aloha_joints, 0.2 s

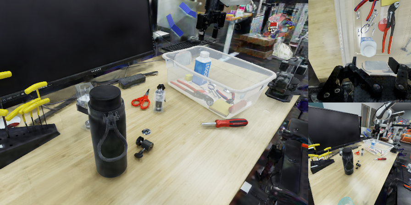R joints -24 24 -4 -103 4 128 -13, 576 -307 212, 0 0 -100, 34 94 0, 80. Camera 293 561 454, 44 -71 -55, -84 -55 5
[-0.423, 0.418, -0.076, -1.800, 0.072, 2.242, -0.225, 0.91]

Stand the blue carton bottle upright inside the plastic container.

done
